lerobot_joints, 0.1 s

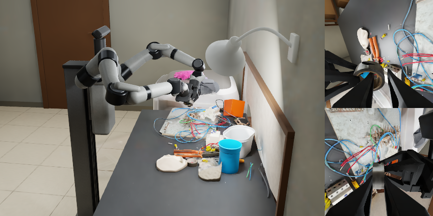R joints -42 55 -41 -118 -25 -32 -47, 435 0 210, 18 68 -71, 18 68 71, 19. L joints 55 167 73 -80 -12 -70 10, 445 31 180, -18 -68 -71, 18 69 -70, 24. Camera 504 -1747 803, -11 93 -34, 99 11 0
{"right_j1.pos": -42.3, "right_j2.pos": 54.7, "right_j3.pos": -41.3, "right_j4.pos": -117.9, "right_j5.pos": -25.1, "right_j6.pos": -31.5, "right_j7.pos": -46.6, "right_grip.pos": 21, "left_j1.pos": 55.1, "left_j2.pos": 167.0, "left_j3.pos": 73.2, "left_j4.pos": -80.1, "left_j5.pos": -11.8, "left_j6.pos": -69.5, "left_j7.pos": 10.1, "left_grip.pos": 26}

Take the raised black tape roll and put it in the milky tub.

{"right_j1.pos": -42.9, "right_j2.pos": 55.9, "right_j3.pos": -40.8, "right_j4.pos": -118.0, "right_j5.pos": -24.1, "right_j6.pos": -32.7, "right_j7.pos": -46.6, "right_grip.pos": 0, "left_j1.pos": 54.7, "left_j2.pos": 166.4, "left_j3.pos": 73.2, "left_j4.pos": -79.3, "left_j5.pos": -12.4, "left_j6.pos": -71.1, "left_j7.pos": 10.5, "left_grip.pos": 28}
